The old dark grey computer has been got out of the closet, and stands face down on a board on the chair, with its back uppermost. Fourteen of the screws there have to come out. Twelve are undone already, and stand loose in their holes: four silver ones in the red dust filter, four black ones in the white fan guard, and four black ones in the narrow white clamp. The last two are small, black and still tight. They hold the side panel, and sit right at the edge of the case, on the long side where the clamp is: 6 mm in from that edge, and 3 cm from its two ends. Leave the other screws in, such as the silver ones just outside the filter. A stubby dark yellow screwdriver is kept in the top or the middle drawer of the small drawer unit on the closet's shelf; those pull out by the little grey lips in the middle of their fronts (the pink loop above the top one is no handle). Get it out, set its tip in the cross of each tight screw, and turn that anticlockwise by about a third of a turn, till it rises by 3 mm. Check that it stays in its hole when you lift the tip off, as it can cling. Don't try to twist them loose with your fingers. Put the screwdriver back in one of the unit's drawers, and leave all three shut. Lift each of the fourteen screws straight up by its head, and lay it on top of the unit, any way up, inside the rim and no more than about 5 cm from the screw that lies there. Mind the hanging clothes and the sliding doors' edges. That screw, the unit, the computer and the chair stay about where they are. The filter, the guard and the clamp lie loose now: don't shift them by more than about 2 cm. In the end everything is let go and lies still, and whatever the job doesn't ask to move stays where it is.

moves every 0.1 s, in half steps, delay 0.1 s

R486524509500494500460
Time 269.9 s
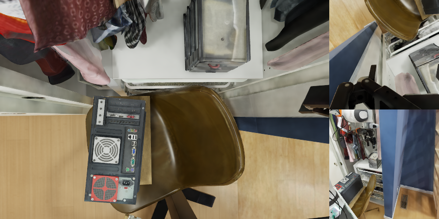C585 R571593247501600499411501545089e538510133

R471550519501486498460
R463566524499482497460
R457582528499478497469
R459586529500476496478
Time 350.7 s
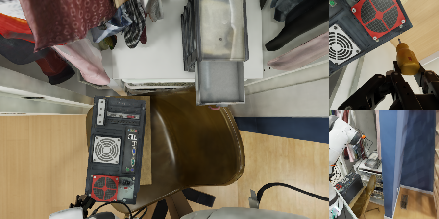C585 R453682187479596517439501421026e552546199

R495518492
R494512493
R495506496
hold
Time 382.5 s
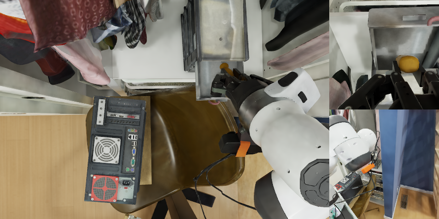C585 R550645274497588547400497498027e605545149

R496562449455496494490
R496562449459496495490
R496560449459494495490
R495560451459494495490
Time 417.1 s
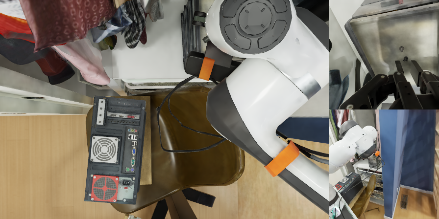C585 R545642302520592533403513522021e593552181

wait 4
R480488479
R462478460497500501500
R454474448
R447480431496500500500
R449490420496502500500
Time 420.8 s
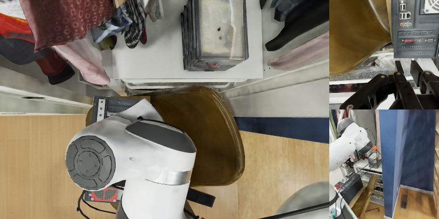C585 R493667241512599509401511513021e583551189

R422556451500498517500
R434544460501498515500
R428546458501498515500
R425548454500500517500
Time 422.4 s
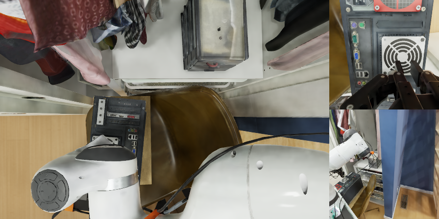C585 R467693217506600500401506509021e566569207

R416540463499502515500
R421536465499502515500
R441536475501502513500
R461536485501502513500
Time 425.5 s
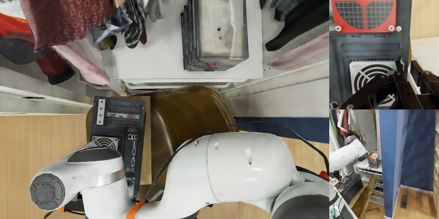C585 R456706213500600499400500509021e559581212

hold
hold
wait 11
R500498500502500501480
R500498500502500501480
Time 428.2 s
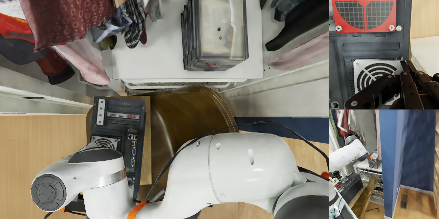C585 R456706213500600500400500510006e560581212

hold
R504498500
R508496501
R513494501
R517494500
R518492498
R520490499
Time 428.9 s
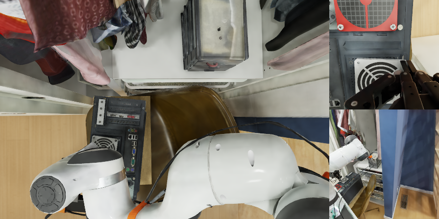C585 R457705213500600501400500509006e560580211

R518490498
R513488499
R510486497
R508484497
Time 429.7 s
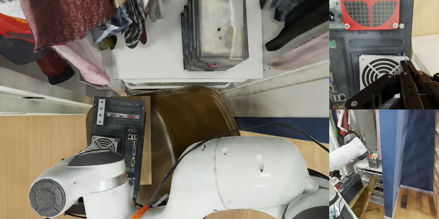C585 R458700213500600501401500510006e563575209

R595422560506500496495
R609412572508500495495
R612406577509500493495
R607404578509500493495
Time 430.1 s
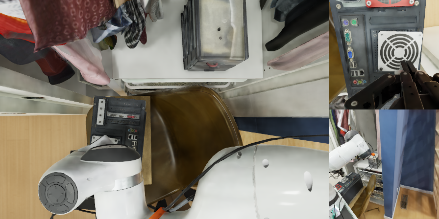C585 R471689223502600505401501513006e573567203

R601402582509498493495
R596402584509498493495
R595404588512500492495
R594404590512500492495
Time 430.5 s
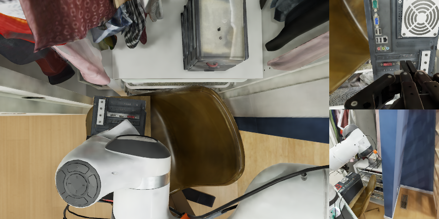C585 R484675235506599511401504514005e582557194

R595406594512500492495
R594406596511500494495
R595406603511500494495
R595406609511502494495
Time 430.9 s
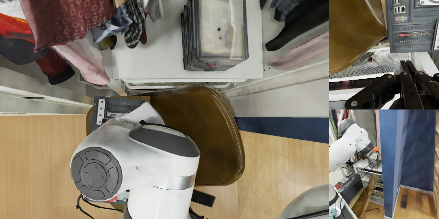C585 R496662247510598517401507516005e587550185

R588416607508502495495
R580424599508502497495
R574432593506500496495
R554450570
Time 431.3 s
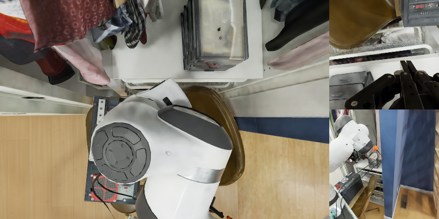C585 R507652260513597522402509517005e589546180

R556452571505502498495
R561450575505502498495
R572444586506502496495
R564452572
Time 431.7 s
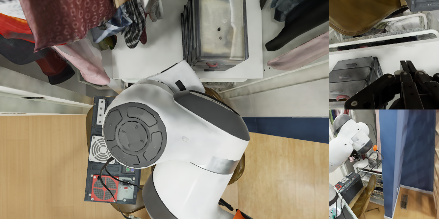C585 R512648267515596525402510518005e589545178

R570454574505502498495
R573456577505502498495
R582454587505502498495
R571462572
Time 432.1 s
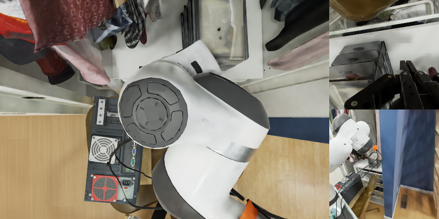C585 R518643275516595528402511519005e590545178

R576468576505502498495
R581476580506504496495
R591478591506504496495
R581484578506502496495
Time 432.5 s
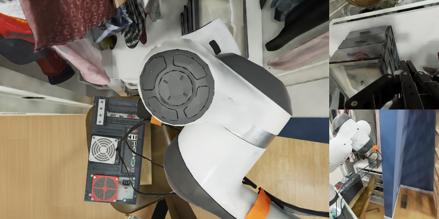C585 R525639283518594530403512521005e590545177

R579494580506502496495
R573502577506500496495
R569508576505500498495
R566512573
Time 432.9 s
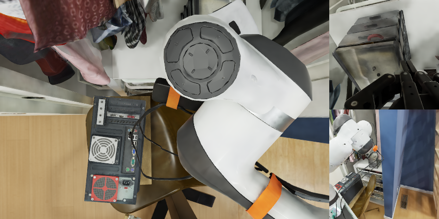C585 R532638290521593532403514522005e590546178

R558512565504500500495
R550516560
R544518553
R541522550
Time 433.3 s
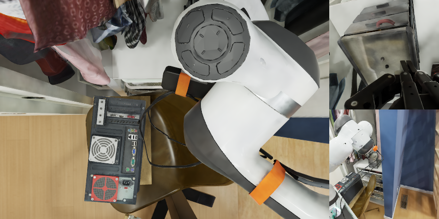C585 R536638295523592533404516523005e589547180

R540522546502498505495
R540524546502498507495
R541524544502498507495
R539524543500498504495
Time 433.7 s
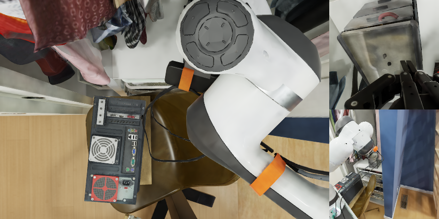C585 R538639297523592533404516523005e589548181

R537522538
R532520534
R531518531
R532518529
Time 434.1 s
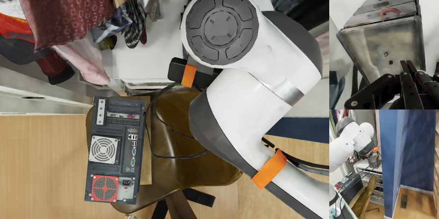C585 R538639299523592533404516523005e590549182

R532518529
R527516525500498504495
R515514517500498506495
R503508508
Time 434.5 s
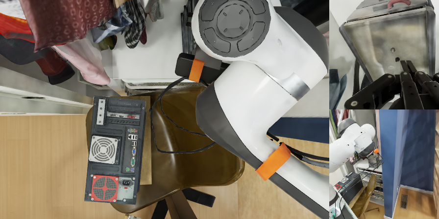C585 R543641302522592533404515523005e591551182

hold
R497496497
R500492496
R500492496
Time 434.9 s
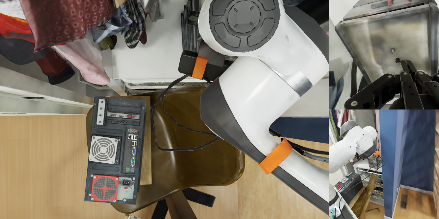C585 R542642303519592533403513522005e592553183

R500492496
R501494496
R502494494
R504496495
R505498493
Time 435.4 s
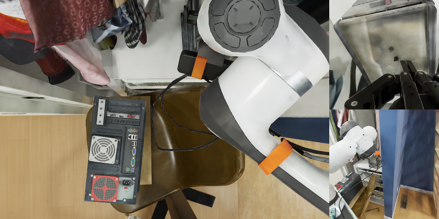C585 R542642303519592533403512522005e592553183

R507498494
R505498493
R505500493
R505502493
R503502493
R502502494
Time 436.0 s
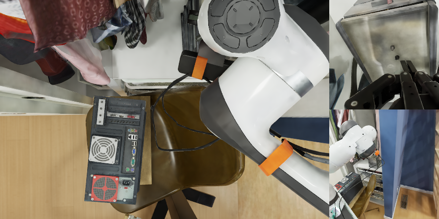C585 R542641303520592534403513522005e592552182

R500502496
hold
hold
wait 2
R500500500500502500515
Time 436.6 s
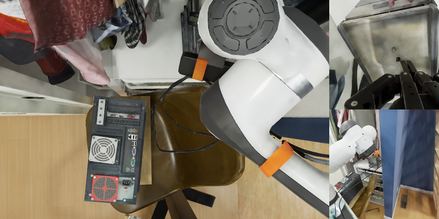C585 R542642302520592533403513522005e592552182

R500500500500500500515
R500500500500500500514
R500500500500500500505
hold
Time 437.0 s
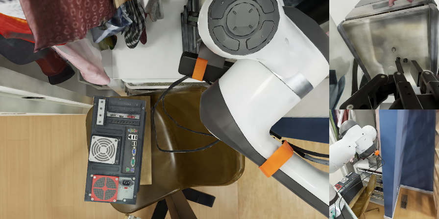C585 R542642302520592533403513522020e592552182

hold
hold
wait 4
R483486478
R465474459497500501500
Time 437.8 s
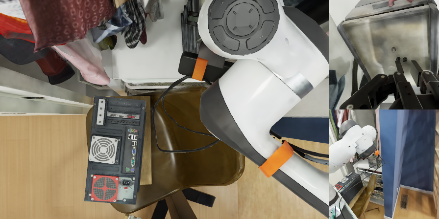C585 R542642302520592533403513522020e592552182

R458468447495500502500
R453474433493498502500
R453484426493498502500
R450492419492498503500
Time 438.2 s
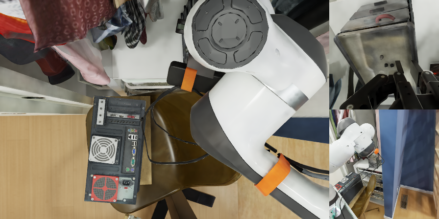C585 R534638294518593531403512521020e591549180

R465496440495498502500
R467504442494498504500
R463510441494498504500
R455514433492498505500
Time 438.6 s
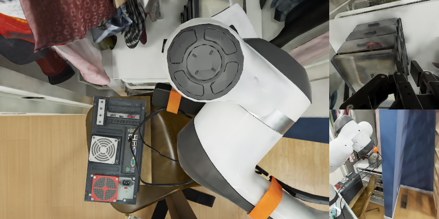C585 R528640283517595527403512519020e591547177

R463508451494498504500
R463510451496498505500
R459516450496498505500
R454522442495498507500
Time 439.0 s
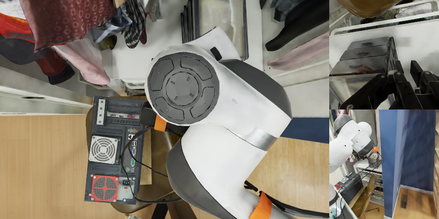C585 R522644274516596523402512518020e592546177

R461512457495498507500
R457516460497498507500
R453520461496498509500
R443530452496498511500
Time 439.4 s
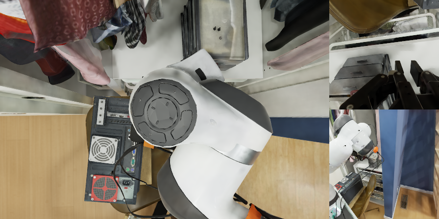C585 R517649265515597520402512517020e592546177

R451522466496496509500
R444530468496496511500
R439536470495496513500
R429544462494496515500
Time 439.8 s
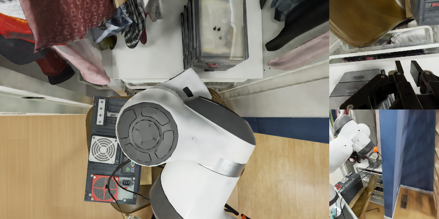C585 R513655257515598516402513516020e591547178

R437534476496496516500
R432536476498496516500
R430542475498494516500
R424550469495494518500
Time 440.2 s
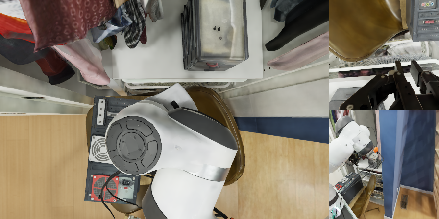C585 R508661249514598512402512516020e590548180

R432538482499494515500
R427542483501494515500
R424548481500494517500
R418558473497494518500
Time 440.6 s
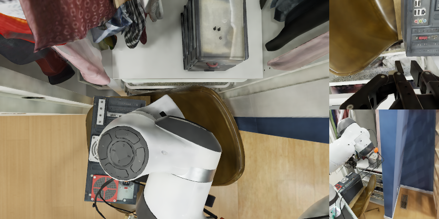C585 R503669243512599508402511515020e589551184

R429544484500494517500
R425548482498494516500
R422552481498494516500
R413562475497492518500
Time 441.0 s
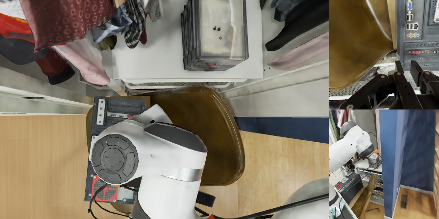C585 R498676237510599505401509514020e587555189

R422548485498494516500
R418552484498494516500
R415556487497494518500
R408568484497494518500
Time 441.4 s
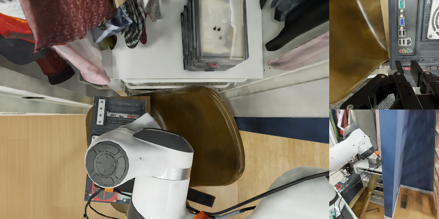C585 R492684231508600502401508512020e585560193

R417554494498494516500
R414558495498494516500
R413556499499496515500
R415556499501496515500
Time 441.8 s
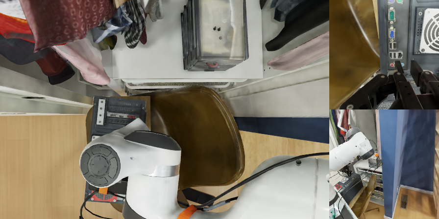C585 R487692228506600499401506511020e581566198

R417554498501496513500
R428550504501496513500
R438544510501496513500
R447536514501496513500
